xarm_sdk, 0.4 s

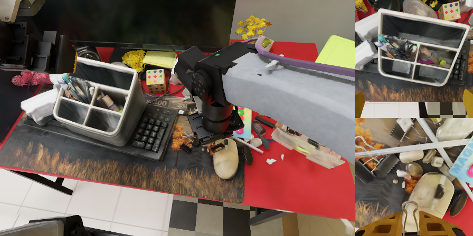R 275 -16 80, 7 -2 -100, 43 -90 5, 11. L 273 300 296, 45 2 -89, 2 -100 -1, 93. Camera 42 4 542, 51 14 -85, 16 -99 -7
right.set_servo_cartesian([275.0, -15.7, 80.5, 177.1, -3.4, 26.0])
right.set_gripper_position(105)
left.set_servo_cartesian([273.4, 300.1, 295.8, -179.6, -26.7, 1.2])
left.set_gripper_position(850)

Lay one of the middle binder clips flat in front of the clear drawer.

right.set_servo_cartesian([252.0, -37.0, 108.9, 179.7, -7.3, 48.5])
right.set_gripper_position(2)
left.set_servo_cartesian([273.3, 300.0, 295.9, -179.6, -26.7, 1.2])
